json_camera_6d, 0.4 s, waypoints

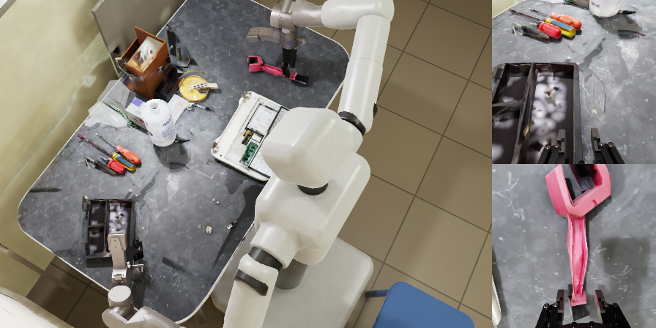R 153 -327 1884, 12 48 87, 41 -82 40, 39. L -350 234 1645, -5 -53 85, 100 -5 3, 32. Camera 1649, 0 -39 -92
{"right": {"position": [0.153, -0.327, 1.884], "rotation": [-0.907, -0.305, 0.291, 0.405, -0.820, 0.403], "gripper": 0.039}, "left": {"position": [-0.350, 0.234, 1.645], "rotation": [-0.030, -0.849, -0.528, 0.998, -0.052, 0.026], "gripper": 0.032}}

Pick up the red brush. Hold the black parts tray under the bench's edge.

{"right": {"position": [0.156, -0.311, 1.906], "rotation": [-0.906, -0.303, 0.296, 0.406, -0.819, 0.406], "gripper": 0.000}, "left": {"position": [-0.350, 0.234, 1.671], "rotation": [-0.032, -0.849, -0.528, 0.998, -0.053, 0.025], "gripper": 0.000}}
